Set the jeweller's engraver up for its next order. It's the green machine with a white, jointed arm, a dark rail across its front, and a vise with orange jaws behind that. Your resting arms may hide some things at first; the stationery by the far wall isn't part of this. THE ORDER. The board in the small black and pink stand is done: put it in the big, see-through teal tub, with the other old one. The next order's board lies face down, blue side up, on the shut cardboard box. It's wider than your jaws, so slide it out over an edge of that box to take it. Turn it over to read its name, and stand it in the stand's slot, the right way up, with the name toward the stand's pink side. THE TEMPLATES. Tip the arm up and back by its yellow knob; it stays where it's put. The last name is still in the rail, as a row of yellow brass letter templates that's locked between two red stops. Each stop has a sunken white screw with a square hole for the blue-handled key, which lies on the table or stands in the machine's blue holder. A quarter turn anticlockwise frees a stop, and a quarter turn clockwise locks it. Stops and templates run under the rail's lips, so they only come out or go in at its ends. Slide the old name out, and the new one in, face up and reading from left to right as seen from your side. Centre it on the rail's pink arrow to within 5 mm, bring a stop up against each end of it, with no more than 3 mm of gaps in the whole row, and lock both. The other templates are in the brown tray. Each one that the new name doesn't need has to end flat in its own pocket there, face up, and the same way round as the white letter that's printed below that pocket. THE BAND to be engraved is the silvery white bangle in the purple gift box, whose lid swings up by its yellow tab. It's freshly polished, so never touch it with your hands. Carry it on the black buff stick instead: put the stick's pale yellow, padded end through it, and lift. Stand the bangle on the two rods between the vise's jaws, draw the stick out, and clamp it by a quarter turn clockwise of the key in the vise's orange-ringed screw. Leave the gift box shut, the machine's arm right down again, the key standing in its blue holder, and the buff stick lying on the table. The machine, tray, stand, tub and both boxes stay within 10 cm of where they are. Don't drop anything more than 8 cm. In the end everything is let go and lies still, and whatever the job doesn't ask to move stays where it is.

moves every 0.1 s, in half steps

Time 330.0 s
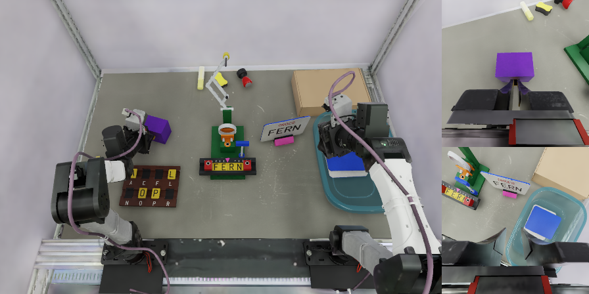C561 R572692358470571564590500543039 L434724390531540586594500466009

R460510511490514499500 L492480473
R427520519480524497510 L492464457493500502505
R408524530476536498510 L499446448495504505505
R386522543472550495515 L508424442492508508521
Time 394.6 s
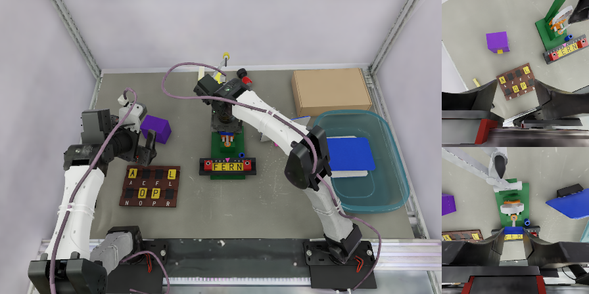C561 R502708381504591540599500490043 L439691358529571564591500459091

R499506504502526499490
R499506504502518499490
R497506503502512499490
R497506503502508499490
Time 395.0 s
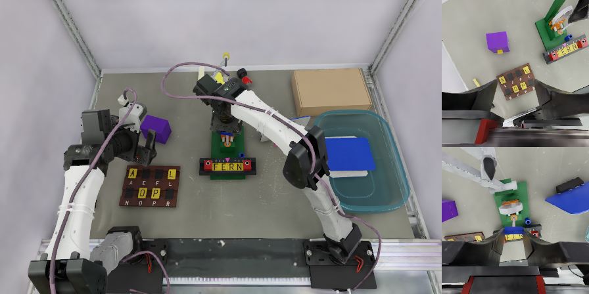C561 R502708381507591540598501481043 L439691358529571564591500459091

R497506505503508497490
R497506505503506497490
R497506505
R497506503
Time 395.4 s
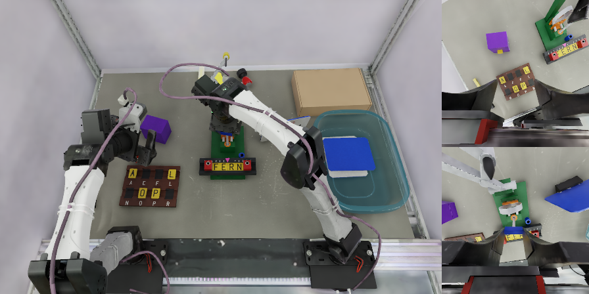C561 R502708381509591540598500479043 L439691358529571564591500459091

R499506504
R499506506
R499506504
R499506504
R499506504
R499506504
R500506502
R500506502
R500506502500498500490
R500506502500496500490
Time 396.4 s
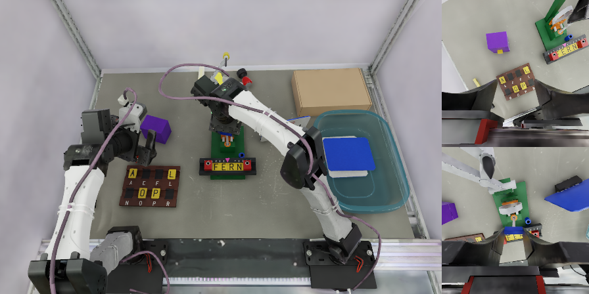C561 R502708381509591541598499479043 L439691358529571564591500459091

R500504502500486500490
R500504502498478500490
R500502502498470500490
R497502503498464500490
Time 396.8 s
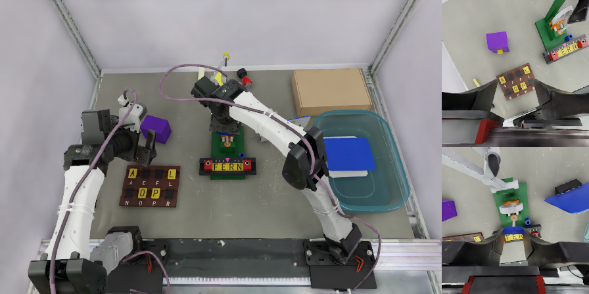C561 R502708380508590542599499484043 L439691358529571564591500459091

R498502501498468501490
R496502501496472501490
R498502501495478503490
R498502501495484503490
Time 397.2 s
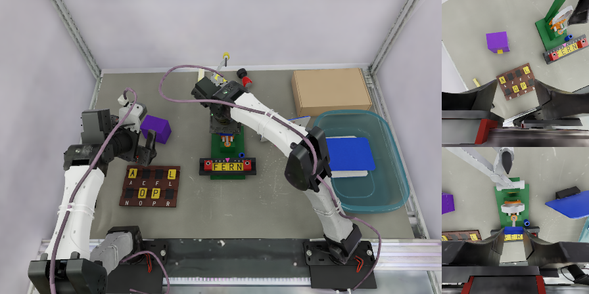C561 R502708380505590543600498492043 L439691358529571564591500459091

R498498501495486503490
R498496500495488503490
R498490500495490503490
R500482500495490503490
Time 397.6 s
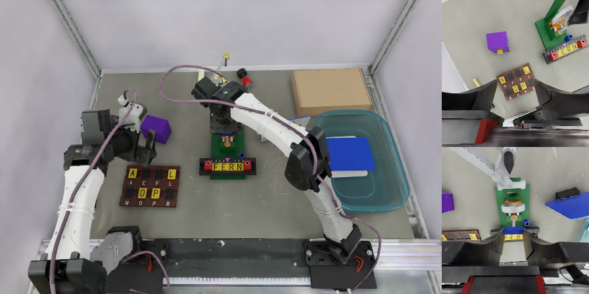C561 R502708380505590543600498493043 L439691358529571564591500459091

R500474500495490503490
R500466500495490503490
R500460500497490505490
R500454498497490505490
